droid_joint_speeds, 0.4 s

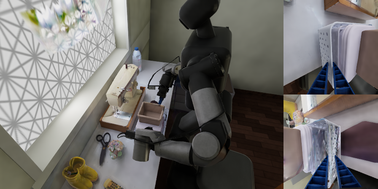R joints -9 -36 44 -124 137 -60 138, 194 38 99, 8 67 -74, 10 -74 -66, 15. L joints 32 60 5 -111 -79 -62 -84, 159 284 105, 14 -62 -77, 11 -77 63, 11. Camera -15 796 901, 30 -69 -66, -92 -40 0

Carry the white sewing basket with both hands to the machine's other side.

[0.05, 0.27, -0.01, 0.08, 0.13, -0.13, -0.07, 1.00, 0.02, 0.03, 0.09, 0.18, 0.11, -0.12, 0.18, 1.00]
